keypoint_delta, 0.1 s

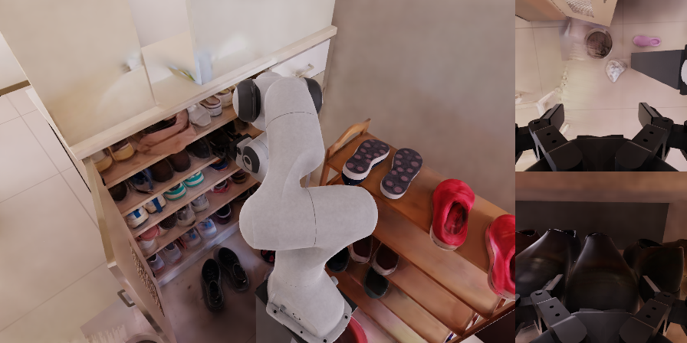R -156 944 1026, -67 7 74, 74 0 68, 85. L -582 548 184, 0 100 1, 66 1 -75, 85. Camera 862, 0 75 67, 100 0 0

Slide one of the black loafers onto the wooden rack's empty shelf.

R497502502529499526470500473
